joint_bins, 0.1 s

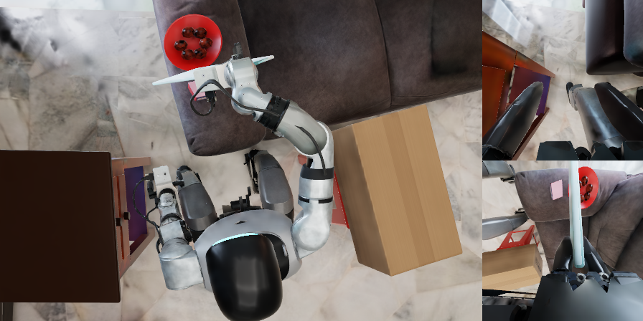R joints -99 -33 75 28 12 51 76, 379 -76 954, 27 2 -96, 96 -1 27, 8. L joints -10 10 7 81 6 -17 -1, 181 193 547, 53 6 -85, -4 -99 -9, 78. Camera 204 -1 1898, -3 -4 -100, -26 -97 5

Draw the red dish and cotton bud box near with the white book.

136 128 126 130 129 122 123 0 128 128 128 128 128 128 128 255
